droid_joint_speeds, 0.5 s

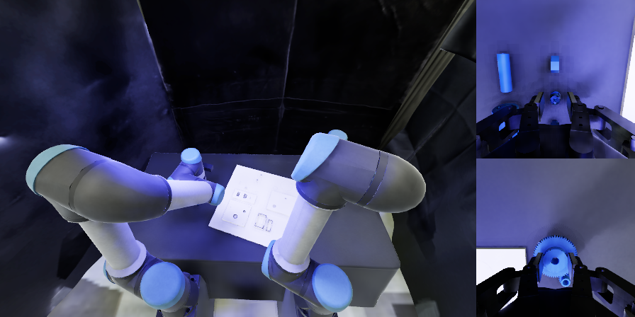R joints -209 -76 120 -134 -90 -9, 490 -364 63, -1 0 -100, -33 -95 0, 31. L joints -203 -79 133 -144 -90 -4, 430 217 28, 0 0 -100, -32 -95 0, 30. Camera -120 5 932, 65 3 -76, 2 -100 -2

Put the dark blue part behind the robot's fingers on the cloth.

[-0.02, 0.04, 0.01, -0.05, 0.00, -0.02, 1.00, 0.00, 0.00, 0.00, 0.00, 0.00, 0.00, 0.65]
